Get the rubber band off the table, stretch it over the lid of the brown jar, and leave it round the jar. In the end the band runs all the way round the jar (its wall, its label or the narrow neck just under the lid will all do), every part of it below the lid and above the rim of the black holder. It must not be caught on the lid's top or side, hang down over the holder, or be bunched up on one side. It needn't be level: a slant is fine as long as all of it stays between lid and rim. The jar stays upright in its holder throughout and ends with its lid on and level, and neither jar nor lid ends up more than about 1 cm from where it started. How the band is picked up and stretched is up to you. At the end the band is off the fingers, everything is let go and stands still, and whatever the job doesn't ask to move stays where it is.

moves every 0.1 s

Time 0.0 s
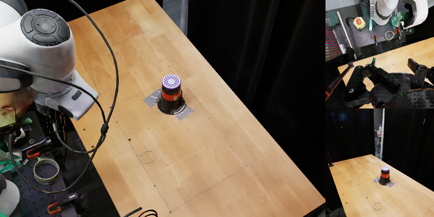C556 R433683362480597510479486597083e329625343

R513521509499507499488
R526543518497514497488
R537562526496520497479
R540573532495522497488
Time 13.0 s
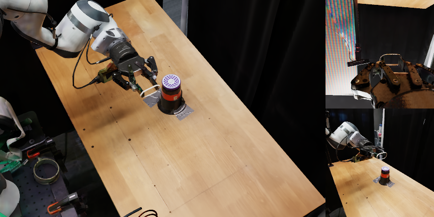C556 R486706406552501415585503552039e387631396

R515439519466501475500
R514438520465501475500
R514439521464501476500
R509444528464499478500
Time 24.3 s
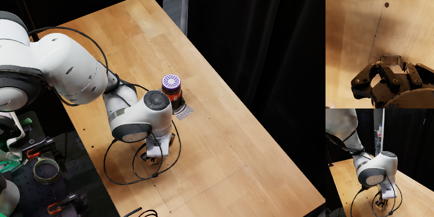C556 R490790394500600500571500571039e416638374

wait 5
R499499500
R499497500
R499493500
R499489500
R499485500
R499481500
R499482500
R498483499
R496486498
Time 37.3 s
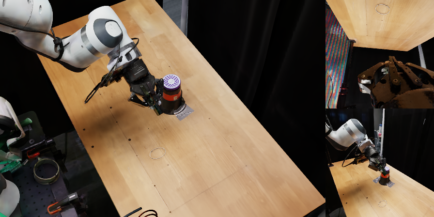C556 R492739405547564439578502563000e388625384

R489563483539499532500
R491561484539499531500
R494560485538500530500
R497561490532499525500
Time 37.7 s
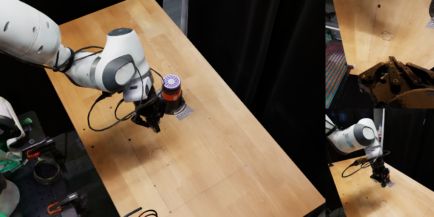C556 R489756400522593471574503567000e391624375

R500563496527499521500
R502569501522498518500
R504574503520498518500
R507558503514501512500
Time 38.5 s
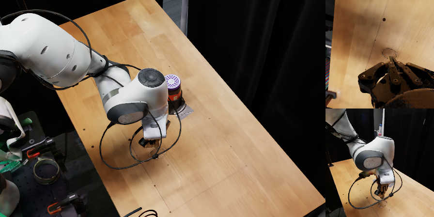C556 R488776399501600497567502574000e405631376

R506514501503507501500
R506513499502506501500
R506511498501504501500
R504507499
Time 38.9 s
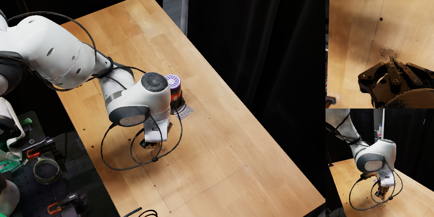C556 R489779399499600499570501571000e407633376

R503503500
hold
R499497500
R498497499
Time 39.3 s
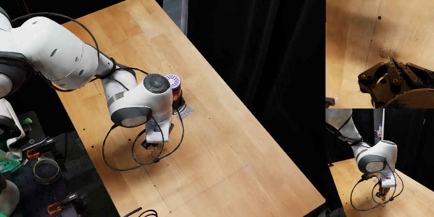C556 R490780399499600500571501571000e408634377

R498497499
R498497499
R498497499
R498497499
R498497499
R498497499
R497498499
R497498499
R497499499
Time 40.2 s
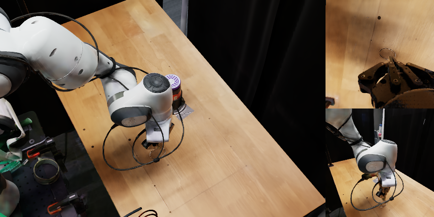C556 R490779400500600500571500571000e408633377

R497500499
R497500499
R497500499
hold
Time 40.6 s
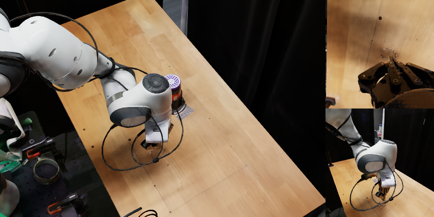C556 R489779399499600500571501571000e408633377

hold
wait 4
R499509500
R498516500
R498521500
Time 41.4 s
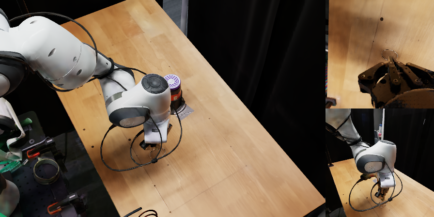C556 R488780399499600499571502571000e408633377

R501523501
R504523502
R505522503
R506521504
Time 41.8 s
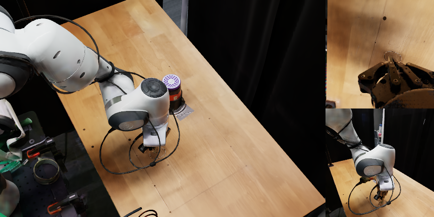C556 R487784398498600498570503571000e410635378

R506517505
R507515505
R507514506
R507514506
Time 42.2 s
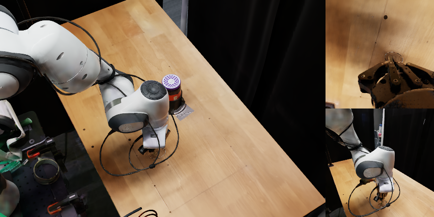C556 R487786398498600498570503571000e411636378

R507514507
R507513507
R507512507
R508511507
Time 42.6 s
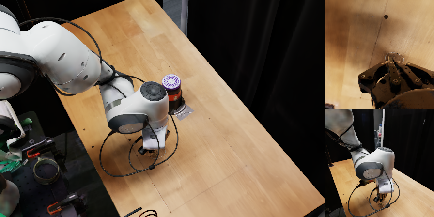C556 R486787398498600498570503571000e412636379

R508511507
R507510506
R506508504
R505504502
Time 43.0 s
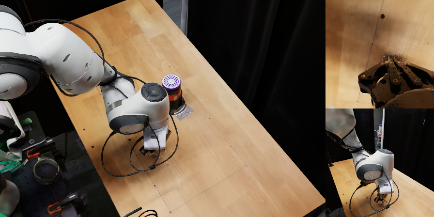C556 R488790399499600499571501571000e413638380

R503501500
R500500500
hold
hold
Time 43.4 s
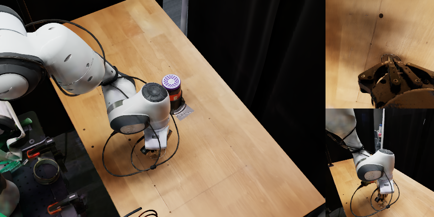C556 R488790400499600499571501571000e414639380

hold
hold
R499500499500500500514
R499500499500500500512
R499500499500500500519
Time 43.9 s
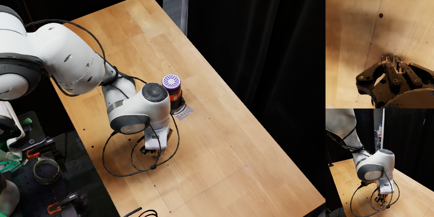C556 R488790400500600499571501571013e414639380

R498501500500500500510
R498501500500500500514
R499501500500500500506
R499501500500500500510
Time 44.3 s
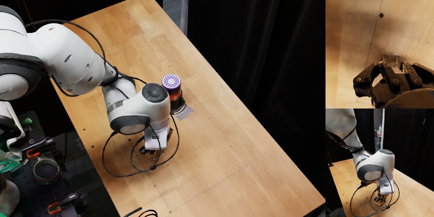C556 R488790399499600499571501571028e414639380

R499501500500500500505
R499502500500500500508
hold
R499502500500500500506
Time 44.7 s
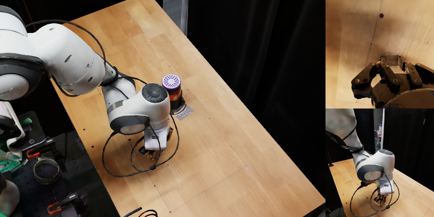C556 R488790399499600499571501571037e414639380

hold
R500502500500500500505
hold
hold
